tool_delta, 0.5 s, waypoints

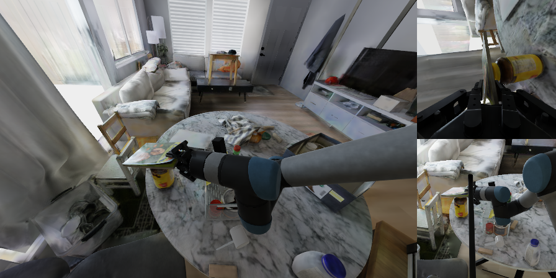R -98 319 287, -79 38 49, 28 92 -26, 21. Camera 517, 3 63 78, 100 -5 0

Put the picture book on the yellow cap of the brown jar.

R500505502501500500532
